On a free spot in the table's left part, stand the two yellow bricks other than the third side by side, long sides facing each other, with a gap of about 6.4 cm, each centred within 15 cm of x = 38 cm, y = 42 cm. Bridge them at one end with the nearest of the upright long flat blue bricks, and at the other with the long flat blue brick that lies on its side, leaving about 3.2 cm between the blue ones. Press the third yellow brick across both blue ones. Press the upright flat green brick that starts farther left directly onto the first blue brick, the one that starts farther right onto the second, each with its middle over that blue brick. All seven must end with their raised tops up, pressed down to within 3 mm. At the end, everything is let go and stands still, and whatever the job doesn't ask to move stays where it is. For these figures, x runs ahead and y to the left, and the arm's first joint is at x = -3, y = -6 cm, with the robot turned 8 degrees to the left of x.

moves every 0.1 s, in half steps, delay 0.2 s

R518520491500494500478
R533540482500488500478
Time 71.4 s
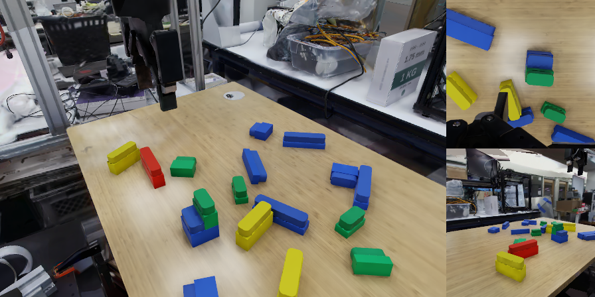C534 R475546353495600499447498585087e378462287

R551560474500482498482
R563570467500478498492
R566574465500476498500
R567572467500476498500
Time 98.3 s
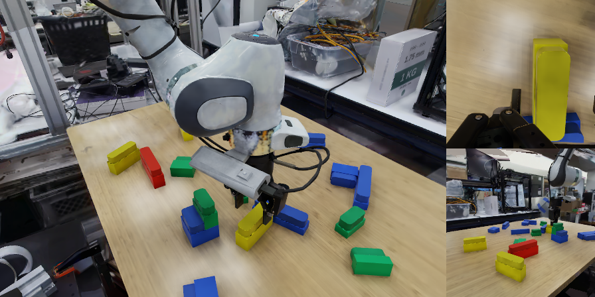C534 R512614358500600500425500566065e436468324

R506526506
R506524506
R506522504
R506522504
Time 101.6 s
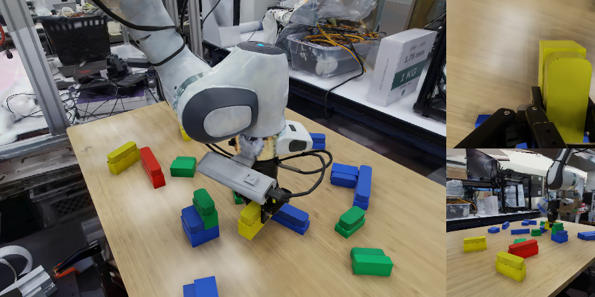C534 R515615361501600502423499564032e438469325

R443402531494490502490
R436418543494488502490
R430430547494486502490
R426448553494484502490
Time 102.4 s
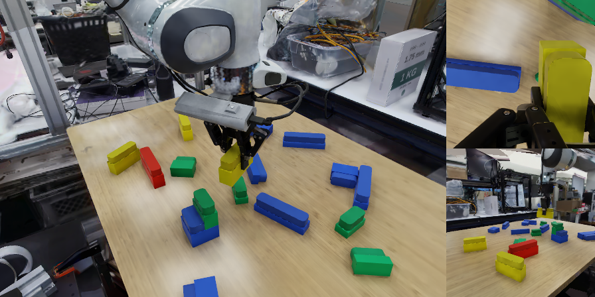C534 R504593378500600503414499551032e424462319

R428496555492482500490
R433500557492482500490
R437504559492480500490
R439506561492480500490
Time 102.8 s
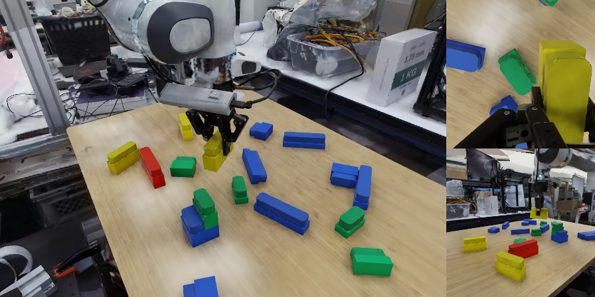C534 R494593390500600503409499541032e422462321

R443510565492480498490
R447512567492480498490
R449512570494482498490
R449512570494482498490
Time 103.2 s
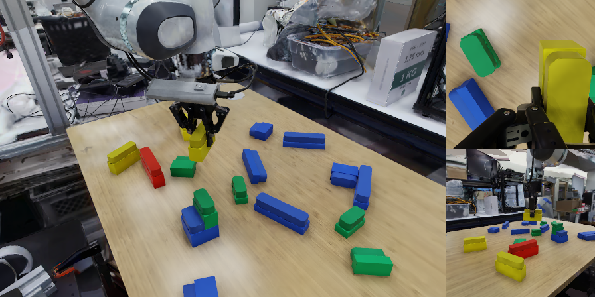C534 R484594401499600503405499530032e421462324

R451512572494482498490
R451514572494480496490
R451514574494480496490
R451514574494482496490
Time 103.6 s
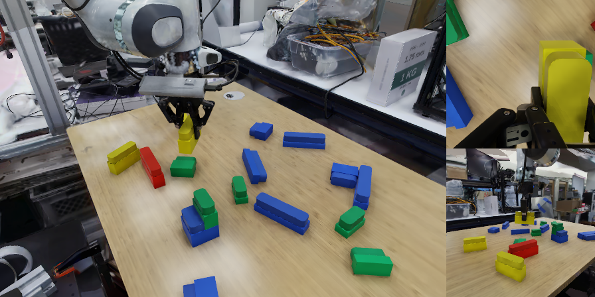C534 R476596412499600503402498519032e422464329

R451514574494482496490
R453514574494482496490
R453514574494480496490
R453514574494480496490
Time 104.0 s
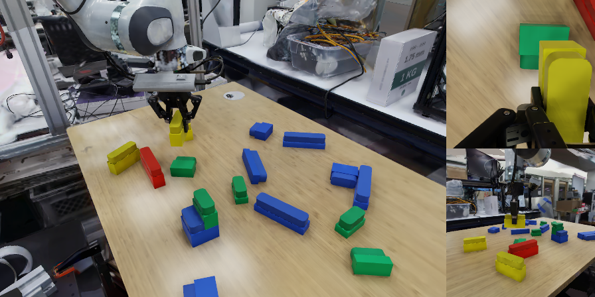C534 R467598424499600503400498508032e423467335

R451514572492480496490
R451516572492480496490
R453518572492480496490
R453522570492482496490
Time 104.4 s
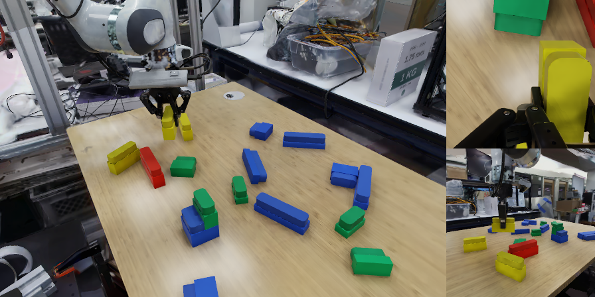C534 R459600436499600504400499496032e424470341

R455524570492480496490
R457530570492480496490
R457534570492480494490
R474526547492486494490
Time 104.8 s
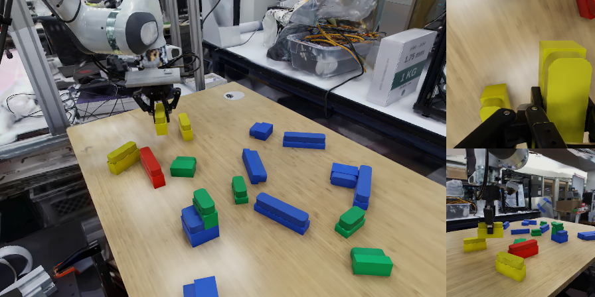C534 R450603448498600504401498486032e425475348

R478532539492488494490
R483532533492490494490
R485532531492490494490
R489524523492492494490
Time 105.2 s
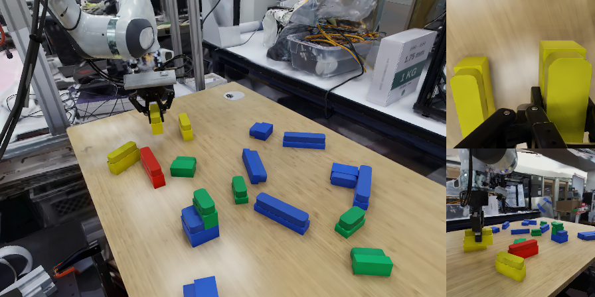C534 R444608456498600504402498478032e426481355

R495524514492492494490
R498524508492494494490
R500522504492494494490
R500520502492496494490
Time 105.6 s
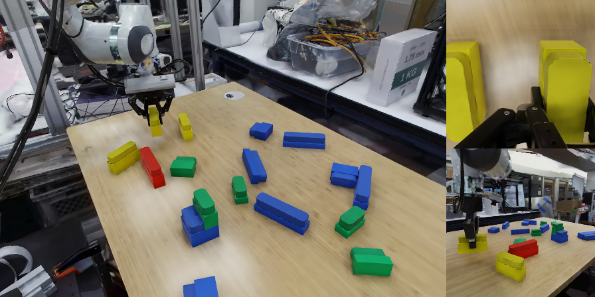C534 R442613461497600503403498475032e426485359

R500518500494496492490
R500516500494496492490
R500516500494496492490
R502516502496496492490
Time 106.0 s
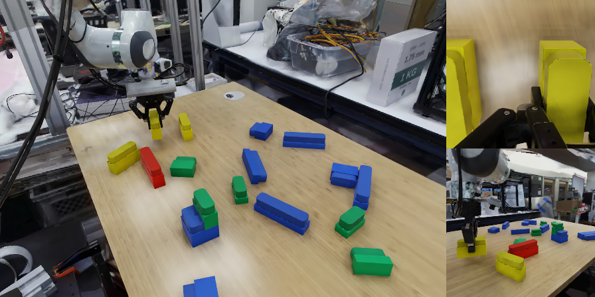C534 R441616461497600502403497474032e427487361

R504512502496496492490
R506506502496498492490
R506502502496498492490
R506498500496498492490
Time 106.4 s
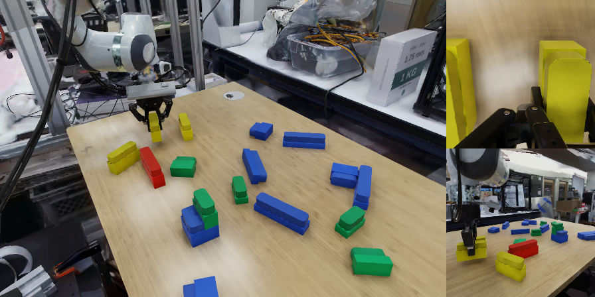C534 R440619462497600501404497473032e427489362

R506498498496498492490
R506498496496498492490
R506500496496500494490
R504500494496502494490
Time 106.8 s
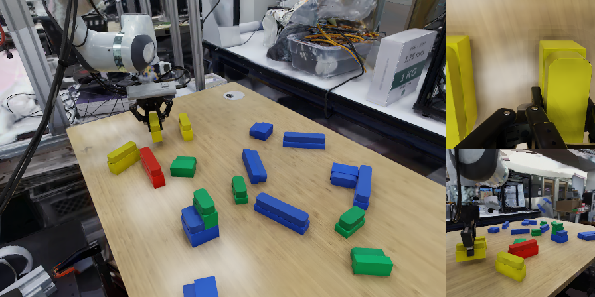C534 R440619462497600502404498472032e427489362

R504498496
R502498496
hold
hold
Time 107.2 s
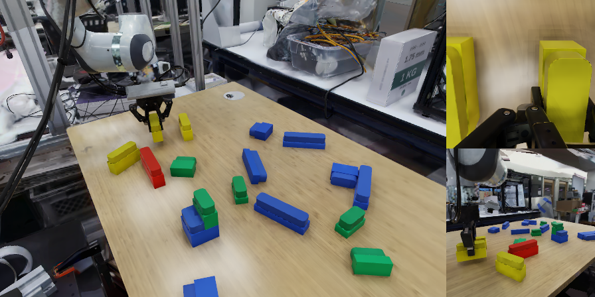C534 R441619462500600500404500472032e426489363

hold
R502504500
R502510500
R502516500
R502522502
R502520502
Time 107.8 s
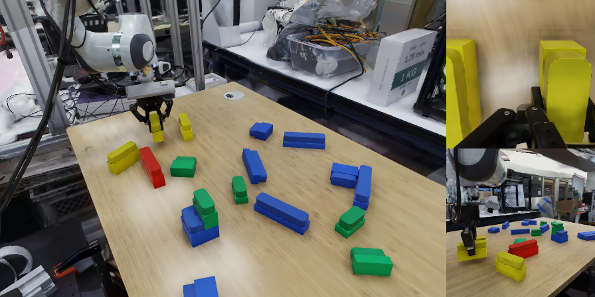C534 R441619462501600499404500473032e426490363

R500516506
R500510508
R498506508
R498504508
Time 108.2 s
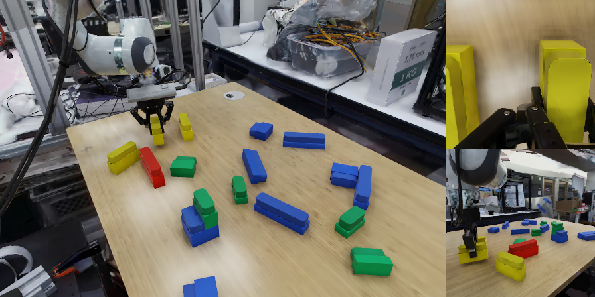C534 R442621461500600498404500473032e426491364

R498504508
R498504508
R500504506
R500504506
R500502504
hold
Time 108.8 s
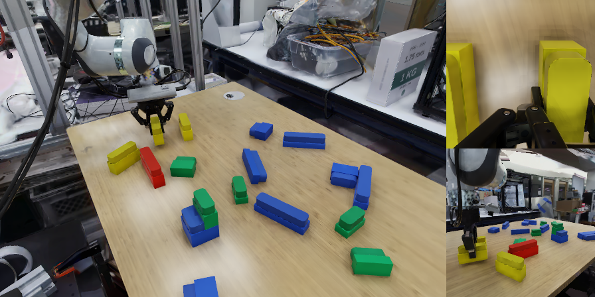C534 R442622462500600499404500473032e426491364

hold
hold
hold
R500502500
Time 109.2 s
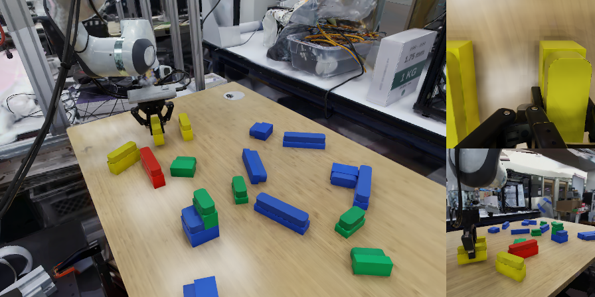C534 R442622462500600500404500473032e426491364

R500504500
R500506502
R498508504
R498508504
R498506504
R498504502
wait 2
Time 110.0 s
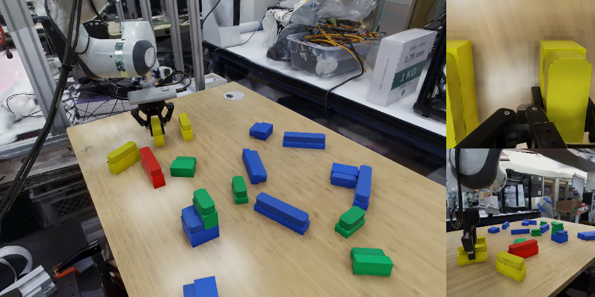C534 R442623462500600500404500473032e426492365

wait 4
R502500500500500502521
R502498500500500502521
R502498500500500502521
R502498498500500502514
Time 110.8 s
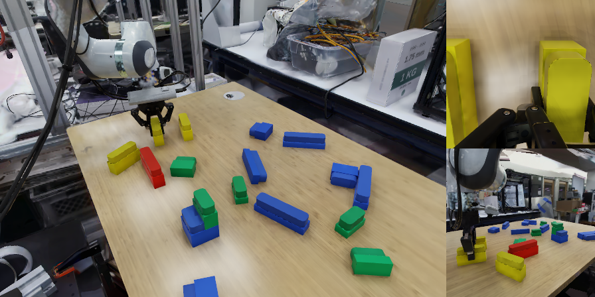C534 R441623463500600500404500473035e426492365

R502470496500498502505
R502440496
R511416483500496502512
R517400467498494502512
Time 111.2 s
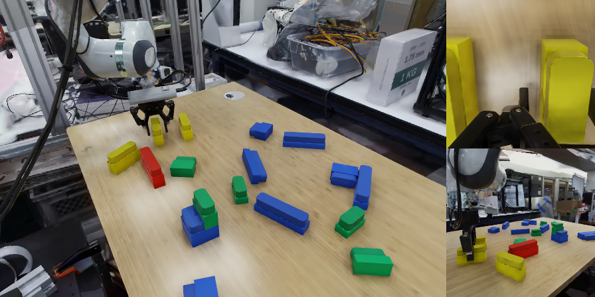C534 R442622463501600500404501473053e426492364

R529412441496490502509
R536430418494486504500
R542458402494484506500
R543478394494484506500
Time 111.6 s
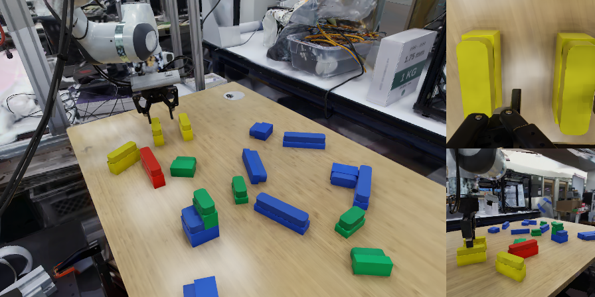C534 R447611463503600502404503471065e427487360

R543488394494484506500
R541492398496482506500
R540492404500482506500
R540490408502482506500
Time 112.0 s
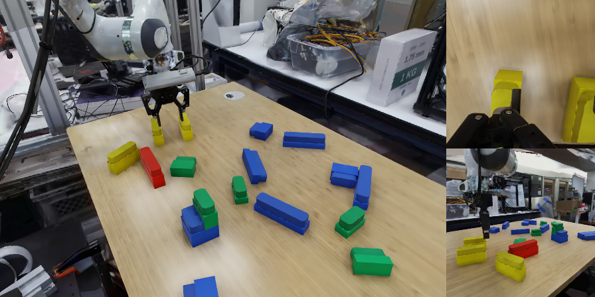C534 R457609452502600499407502464065e429482354

R540490408502482504500
R540488408502482504500
R540488410502482504500
R540488410502482504500
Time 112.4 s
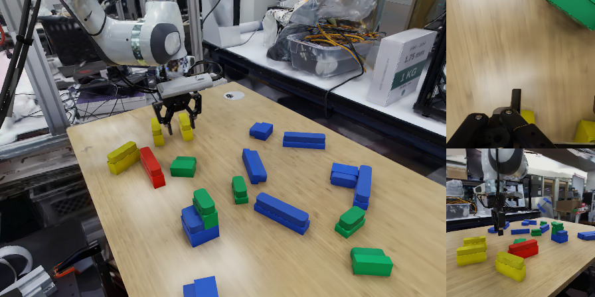C534 R467610440502600499410501457065e432478349

R540490412502482504500
R540490412504482504500
R540490414504482504500
R542490414504482504500
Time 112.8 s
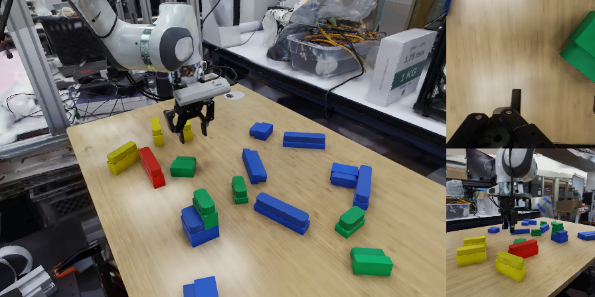C534 R477611429501600498414500450065e434476343

R542490416502484504500
R540490416502484504500
R540490418504482502500
R542492418504482502500
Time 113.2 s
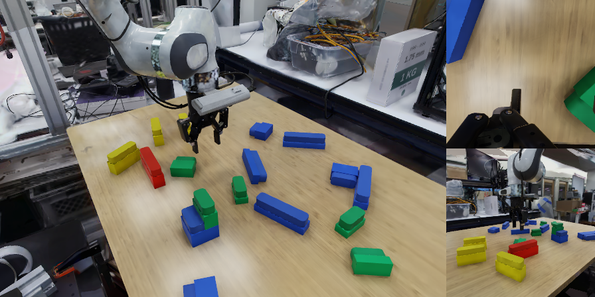C534 R487611417501600498418500443065e437474339

R542492418504482502500
R542492418504484502500
R544492420504484502500
R544492420504484502500
